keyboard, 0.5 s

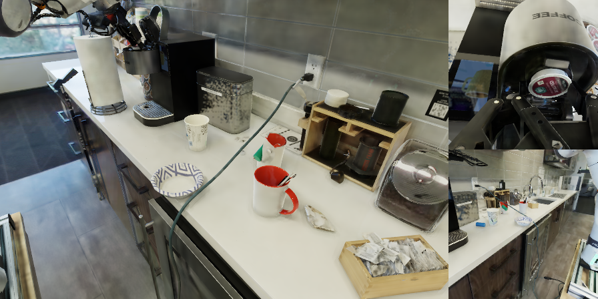R -345 202 1099, 36 85 39, -75 1 67, 53. Camera 513, 1 53 85, 100 -2 0

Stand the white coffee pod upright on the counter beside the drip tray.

> w1 x49
